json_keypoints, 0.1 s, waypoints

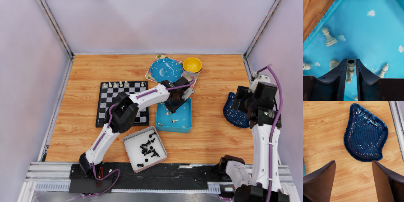R 254 -369 221, 73 -18 -65, -24 -97 0, 60. L 325 -81 21, 21 -25 -95, -77 -64 0, 15. Camera -169 11 958, 51 2 -86, 2 -100 -2
{"right": {"points": [165.9, -347.1, 299.2, 263.7, -330.3, 220.8, 244.4, -408.1, 221.0]}, "left": {"points": [300.0, -51.1, 134.3, 311.4, -92.2, 20.8, 338.1, -70.1, 20.7]}}

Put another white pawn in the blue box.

{"right": {"points": [165.4, -347.6, 299.8, 263.3, -330.1, 221.6, 244.3, -407.9, 221.5]}, "left": {"points": [299.5, -52.7, 137.2, 317.3, -89.4, 23.9, 332.7, -76.7, 24.0]}}
